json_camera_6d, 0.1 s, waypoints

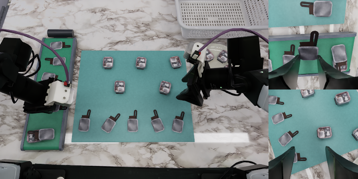R 143 -8 640, -80 -1 60, 35 -82 46, 60. L -248 49 645, 46 38 80, -5 91 -41, 34. Camera 704, 1 -40 -92
{"right": {"position": [0.143, -0.008, 0.640], "rotation": [-0.484, -0.579, -0.656, 0.349, -0.815, 0.462], "gripper": 0.060}, "left": {"position": [-0.248, 0.049, 0.645], "rotation": [0.889, -0.146, -0.434, -0.048, 0.913, -0.406], "gripper": 0.034}}

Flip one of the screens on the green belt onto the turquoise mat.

{"right": {"position": [0.118, -0.011, 0.634], "rotation": [-0.350, -0.520, -0.779, 0.217, -0.854, 0.473], "gripper": 0.060}, "left": {"position": [-0.185, 0.019, 0.633], "rotation": [0.663, -0.262, -0.701, -0.026, 0.928, -0.371], "gripper": 0.023}}
